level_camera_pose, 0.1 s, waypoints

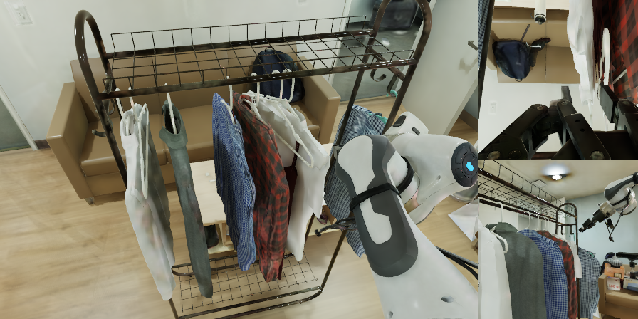R 272 532 604, -23 58 78, -96 -1 -28, 36. Camera 1426, 0 69 72, 100 0 0
R568633401477558578404499472036

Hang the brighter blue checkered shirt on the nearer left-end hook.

R552632400477558578404499472041
